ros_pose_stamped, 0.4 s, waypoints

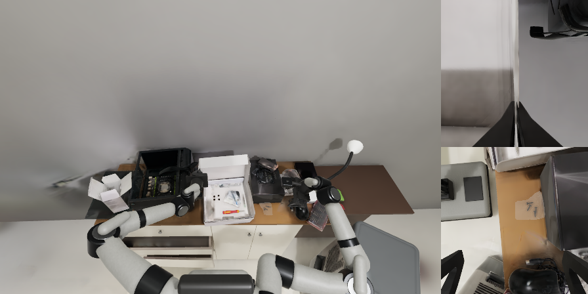R 397 -321 243, 4 46 -89, 100 -8 0, 89. L 525 115 273, 95 1 -31, 0 100 1, 1. Camera -73 -32 1127, 66 4 -75, 2 -100 -3
right_pose: {position: {x: 0.3975, y: -0.3207, z: 0.2432}, orientation: {x: -0.713, y: -0.660, z: -0.173, w: 0.161}}
right_gripper: {position: 0.0895}
left_pose: {position: {x: 0.5250, y: 0.1152, z: 0.2733}, orientation: {x: 0.002, y: 0.808, z: 0.005, w: 0.589}}
left_gripper: {position: 0.0015}

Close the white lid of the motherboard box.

right_pose: {position: {x: 0.3975, y: -0.3206, z: 0.2431}, orientation: {x: -0.713, y: -0.660, z: -0.173, w: 0.161}}
right_gripper: {position: 0.0900}
left_pose: {position: {x: 0.4928, y: 0.1118, z: 0.2570}, orientation: {x: 0.006, y: 0.755, z: 0.012, w: 0.656}}
left_gripper: {position: 0.0000}
